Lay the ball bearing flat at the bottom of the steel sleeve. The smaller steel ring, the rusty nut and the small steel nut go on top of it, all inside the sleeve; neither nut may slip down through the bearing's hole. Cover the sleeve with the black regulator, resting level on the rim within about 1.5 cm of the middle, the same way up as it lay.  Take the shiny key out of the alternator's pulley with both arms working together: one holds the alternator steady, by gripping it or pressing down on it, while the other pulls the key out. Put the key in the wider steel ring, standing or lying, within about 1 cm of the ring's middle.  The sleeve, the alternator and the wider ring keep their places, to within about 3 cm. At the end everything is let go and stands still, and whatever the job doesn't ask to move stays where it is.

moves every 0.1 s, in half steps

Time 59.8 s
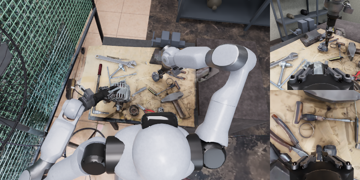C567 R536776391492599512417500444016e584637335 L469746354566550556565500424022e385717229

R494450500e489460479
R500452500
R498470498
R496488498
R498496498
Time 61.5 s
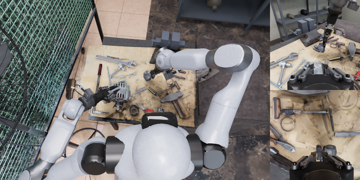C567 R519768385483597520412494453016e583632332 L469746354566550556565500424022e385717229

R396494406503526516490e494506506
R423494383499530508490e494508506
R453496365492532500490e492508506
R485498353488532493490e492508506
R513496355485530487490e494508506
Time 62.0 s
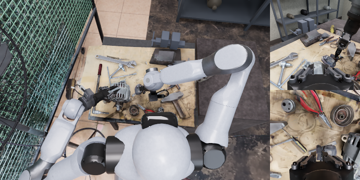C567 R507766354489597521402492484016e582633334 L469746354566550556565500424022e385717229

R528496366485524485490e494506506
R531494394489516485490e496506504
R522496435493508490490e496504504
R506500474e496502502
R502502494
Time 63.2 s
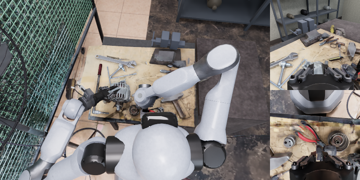C567 R505767332503598518400502503016e577646341 L469746354566550556565500424022e385717229

R422508439494524504490e457626549
R445504449492518504490e472590528
R475502478496508504490e489538511
R492500497
hold
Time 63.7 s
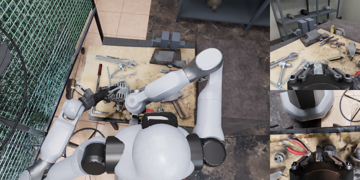C567 R497768325502599514401500514016e571662348 L469746354566550556565500424022e385717229

hold
hold
R496512502
R492522504
R496520504
R500512504e488482497
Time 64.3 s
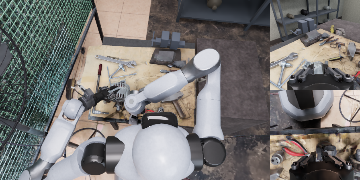C567 R495771325502599514401500513016e570664348 L469746354566550556565500424022e385717229

R500510504e488476497
R504508506
R502504504500500498514
R502502504500500498514
R502502502500500500511
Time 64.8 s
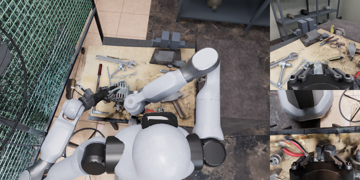C567 R495772325502599514401500513026e568661348 L469746354566550556565500424022e385717229

R504502502
R504502502
hold
hold
R500492500
R500484500
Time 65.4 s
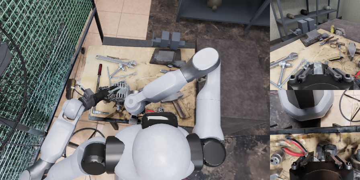C567 R495771325502599514401500513028e569660347 L469746354566550556565500424022e385717229

R500476500500500500507
R500474500500500500507e500468492
R498468498500500500510e499460488
R498462500500500500507
R498476498
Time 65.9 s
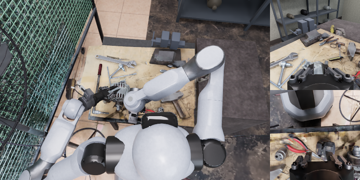C567 R496764325502599514401500514039e570654346 L469746354566550556565500424022e385717229

R498492500
hold
hold
R482502499499496510500e516514503
R438504504492492533500e555552507
R400498508488490557500e594594504
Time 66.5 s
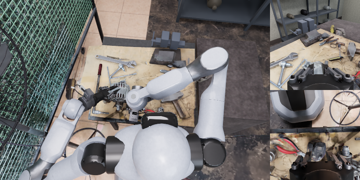C567 R486764327485598511402484509040e577660346 L469746354566550556565500424022e385717229

R397486512488492567500e614614493
R421480511492494561500e605606479
R454484507494498538500e569570480
R484494501497500514500e527530490
R494496500
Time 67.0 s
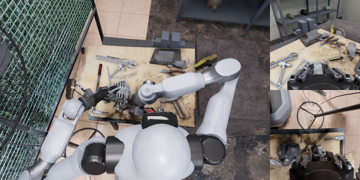C567 R472760329451587505413451507040e595678343 L469746354566550556565500424022e384717229

hold
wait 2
R492510502 L500510500502506500500
R488520507 L500518500502512500500
R488526507 L494528500498514498500e473460522
R488528507 L494526502500514498500e472458526
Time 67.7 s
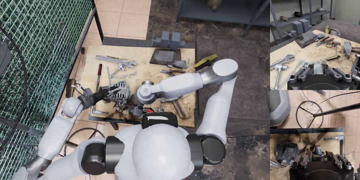C567 R470763330450586505414450507040e593680344 L470748354572548551557501418022e382713232

R486528505 L492530500498510500500
R488526505 L496528498498508500500
R488524503e478494507 L496518502
R488526503e476492507 L496514502
R492520504 L498512502
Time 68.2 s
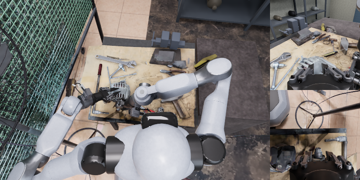C567 R467769330450586505414450507040e589681346 L470753354574548546553500415022e379710235

R496512506 L498512502
R496508504 L496514504
R496508502 L496514504
R498506502500500500460 L496512502
R500504502500500500460e496492502 L494510500
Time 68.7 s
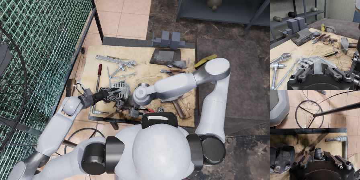C567 R466771330450587505414450507025e588682346 L470754354575547547553501415021e379710235

R500504502500502500473e496490502 L494512500
R498502504500502500478 L494512500
R498502502500500500479 L494510498
R500502502500500500479 L494510498
R500502498 L494510500
R498502492 L496510500
R497502486 L496510498
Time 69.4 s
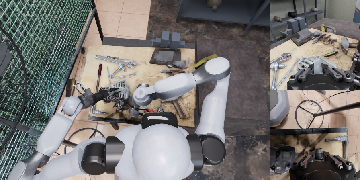C567 R466771330450587505414450508023e587681346 L470754354575547547553501415021e379710235

R499502482 L496510498
R498500474 L496510498
R498500466 L496510498
R504496462 L496510498
R512490471 L496510498
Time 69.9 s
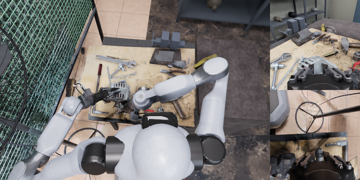C567 R466770325450587505414450507023e586681346 L470754354575547547553501415021e379710235

R521482491 L496510498
R524476497e524474493 L496510498
R524474499 L496498498498498500508
R526476498 L496486498498498500508
R526478498 L498476498498500500514
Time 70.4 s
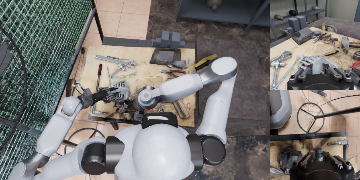C567 R472765325450587505414450508023e593676344 L469753354574549547554500416029e379710234

R524476497 L502468500500502500510
R524476497 L500464500502502500514
R526476496 L498464496502500500510
R526476498 L494466494502500498515
R524476499 L494466492502500498510e499486486
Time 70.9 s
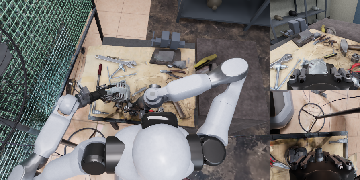C567 R478761324450587505414450508023e600673341 L468747353574549546553499415047e380709233

R524476499 L492468493502500500514e497484488
R524476497 L492470493502502500510
R514484497 L496474494502502498515
R504492498 L498482498502500500511
R502498498 L500484496502500500506
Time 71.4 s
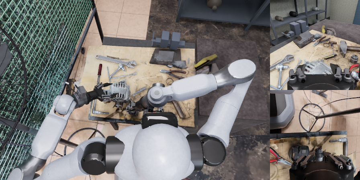C567 R482757324450587505414450508023e605671338 L465742352574549546554500416069e380707231

L500482496e498486494
L498484496e496482496
L500488498
L504490500
L506492500
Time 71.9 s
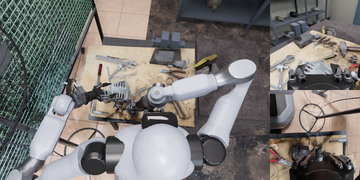C567 R482757324450587505414450507023e605670338 L464741351573549547554500416070e379706230

L506492500
L504492500
L504492500
L504494500
L502496500
hold
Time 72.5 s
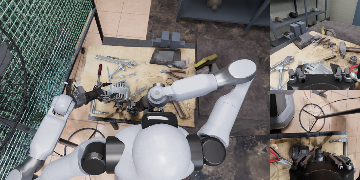C567 R482756324450587505414450507023e605670338 L465740351574549547553500415070e379706230

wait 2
R513508519498506496490e504494498
R551532573495522486490e515478489
R603556642492544474490e529462476
R656566691490562471490e540452463
R697556708490572471490e547446453
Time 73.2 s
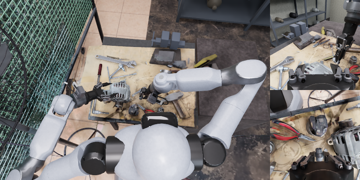C567 R507767352469594511415467540023e612663332 L465740351574549547553500415070e379706230

R725540698490576475490e547450449
R721520669493570480490e541458451
R692508626497558486490e533468458
R625500574500536492490e520480473
R552500529500514498490e507492490
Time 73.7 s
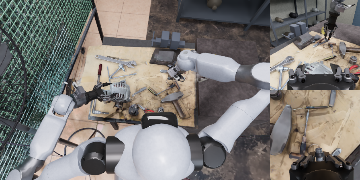C567 R550771383487598516440479577023e620654322 L465740351574549547553500415070e379706230

R512500507
R504500502
R502500502
R502502502
hold
R502512502
R502522502
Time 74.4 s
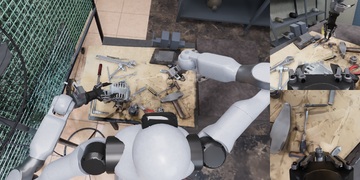C567 R550772384487598517440479578023e620654322 L465740351574549547553500415070e379706230

R502530498
R502530498
R502528498
R502528500
R502528500
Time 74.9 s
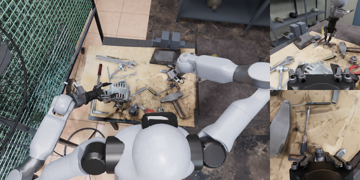C567 R550779383487598516440479577023e619657324 L465740351574549547553500415070e379706230

R502528500
R502526500
R502522500
R502516502
R502512502
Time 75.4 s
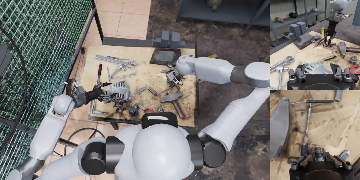C567 R550784383487598516440479578023e618659326 L465740351574549547553500415070e379706230

R502508502
R502508500
R502506500500500498514
R502504500500500498508
R502504500500500498505
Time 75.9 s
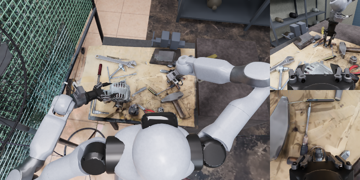C567 R550784384487598517440479578030e618660326 L465740351574549547553500415070e379706230

R502504500
R502504498
R502504498
R502490498
R502478498
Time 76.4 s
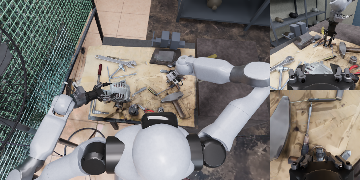C567 R551784383488598516440480578030e618659326 L465740351574549547553500415070e379706230

R500470500
R498468498
R498460496500500502522
R498454496500500502522
R498452496502500502533
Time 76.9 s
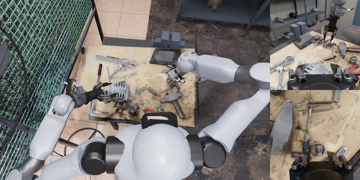C567 R552775383489598516440480578052e620655323 L465740351574549547553500415070e379706230

R496450496502500502523
R496470498500500502514
R496488502
R498496498
hold
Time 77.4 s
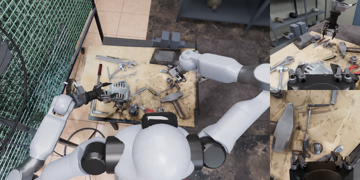C567 R552770382488598517440480578070e621653320 L465740351574549547553500415070e379706230

R498498500
hold
hold
hold
hold
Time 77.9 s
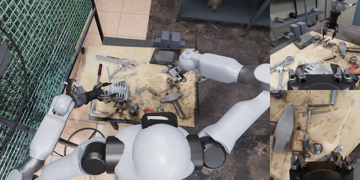C567 R552770382488598517441480578070e622653320 L465740351574549547553500415070e379706230

hold
hold
hold
hold
hold
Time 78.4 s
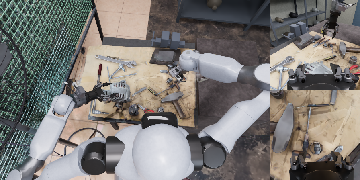C567 R552770382488598517441479578070e622653320 L465740351574549547553500415070e379706230

done
